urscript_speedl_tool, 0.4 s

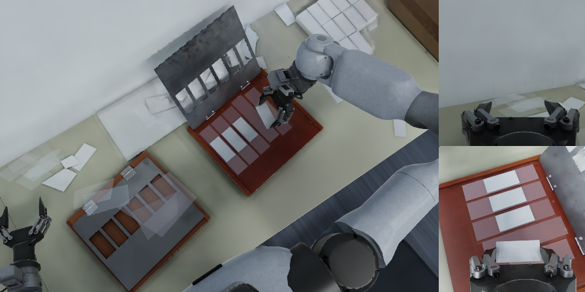R 136 1167 433, -31 94 -13, -40 0 92, 74. L -520 1127 169, -26 30 92, 96 -1 28, 90. Camera 1222, 0 96 28, 100 0 0

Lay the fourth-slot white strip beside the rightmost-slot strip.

speedl(in_tool([-0.128, -0.063, -0.044, -0.08, 0.01, 0.19]), a=5) # right
rq_move(77) # right
speedl(in_tool([0.000, 0.000, 0.000, 0.00, 0.00, 0.00]), a=5) # left
rq_move(0) # left
